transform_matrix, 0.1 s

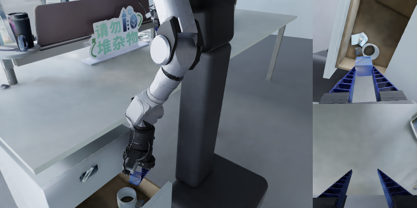R 366 -270 371, 0 -1 -100, 5 -100 1, 71. L -20 369 29, 2 21 -98, 94 33 9, 40. Camera -506 823 754, 55 -66 -51, -76 -65 0
right matrix: 0.999 0.051 0.003 0.366 0.051 -0.999 -0.005 -0.270 0.003 0.005 -1.000 0.371; gripper: 0.071
left matrix: -0.346 0.938 0.017 -0.020 0.919 0.335 0.210 0.369 0.191 0.088 -0.978 0.029; gripper: 0.040

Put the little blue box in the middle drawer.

right matrix: 0.999 0.051 0.004 0.366 0.051 -0.999 -0.007 -0.269 0.003 0.007 -1.000 0.371; gripper: 0.072
left matrix: -0.345 0.938 0.017 -0.021 0.916 0.333 0.224 0.369 0.204 0.093 -0.975 0.014; gripper: 0.000
